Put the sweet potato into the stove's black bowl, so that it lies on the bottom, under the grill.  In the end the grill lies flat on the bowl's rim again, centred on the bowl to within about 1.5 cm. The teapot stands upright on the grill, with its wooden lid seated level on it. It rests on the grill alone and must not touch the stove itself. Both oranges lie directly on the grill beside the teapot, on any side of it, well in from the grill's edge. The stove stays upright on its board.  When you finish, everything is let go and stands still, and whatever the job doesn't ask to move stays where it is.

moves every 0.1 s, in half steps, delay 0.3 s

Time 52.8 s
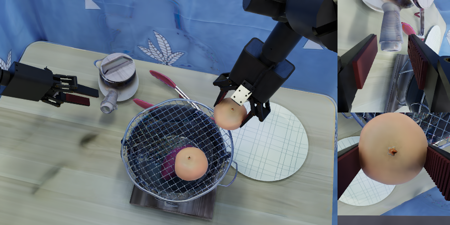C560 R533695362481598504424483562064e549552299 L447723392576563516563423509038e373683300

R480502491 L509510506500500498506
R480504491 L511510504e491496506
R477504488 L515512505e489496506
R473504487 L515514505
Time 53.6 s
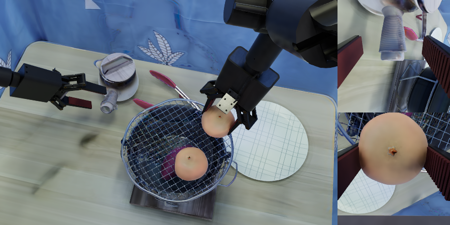C560 R526697358482598504424483563064e544552296 L451728394576563516562422509070e374683301

R482506491 L513510502e491498504
R484512493 L513510502e489496504
R484520493 L514514501
R484524491 L517514503
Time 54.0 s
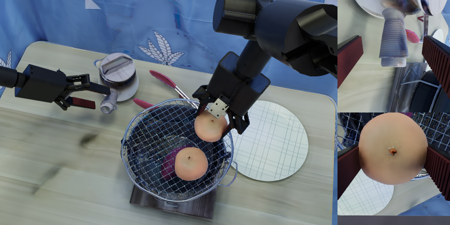C560 R522698356482598504424483563064e542553295 L454730395576563516562422509070e375683302

R491514494 L511510502
R498508498 L507504503
R498508500 L507504503
R498506500500500500522 L506504501500500500460e488498502
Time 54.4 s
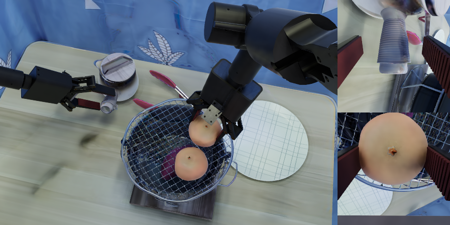C560 R519702354482598504424483562064e540555295 L456733396576563516562422509070e374683302

R500502500500500500522 L502502500500500500460e486498503
R500500500500500500520 L498502498500500502460
R500500500500500500507 L498500500500500502460
L500500500500500500468
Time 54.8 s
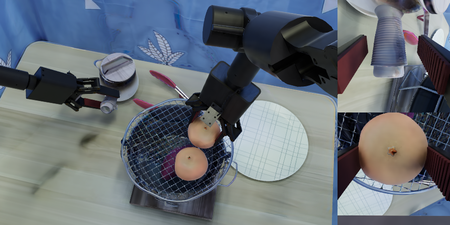C560 R519703354482598504424483562071e540556295 L459733396576563516562422509050e374682303

L500500500500498500468
L500500500500500500468
R502482500 L500484500
R506464499 L500464502
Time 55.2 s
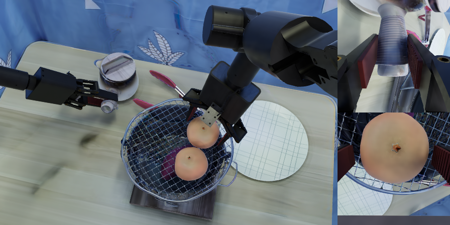C560 R519703354482598504424483562085e540556295 L459733396576563516563423509032e374682303

R512438498 L500434502
R520418498 L500408502
R531416504 L500400502
R545420510 L501400504
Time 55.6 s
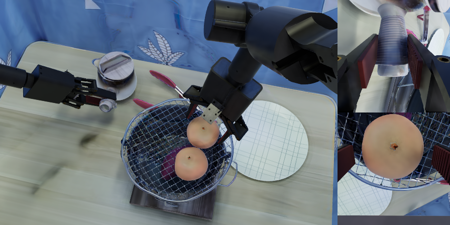C560 R519698354481598504424483562085e541553293 L458729395575564515563423511032e373682304

R553424513 L503400504
R557428512 L503400504
R561432511 L502400502
R563434513 L502398502
